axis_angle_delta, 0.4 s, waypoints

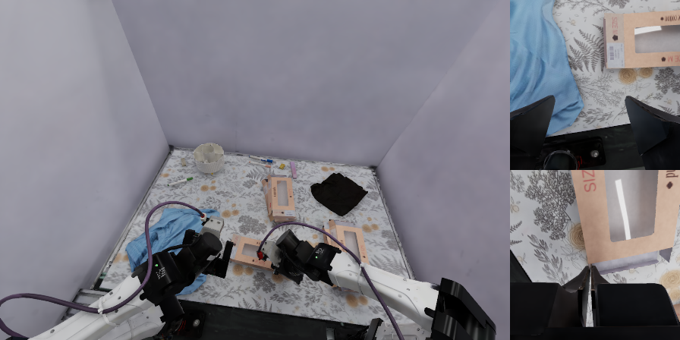R 165 -49 50, 12 35 -93, 97 -26 3, 2. L 167 205 133, 64 -11 -76, -17 -99 0, 89. Camera -42 64 805, 66 4 -75, 10 -99 3

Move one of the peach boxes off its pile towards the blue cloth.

right position: -0.8 1.3 -1.5; rotation: 0.08 -0.97 0.21 10.3; gripper: 2.6
left position: 0.0 0.0 0.0; rotation: 0.71 0.70 -0.06 0.1; gripper: 8.8
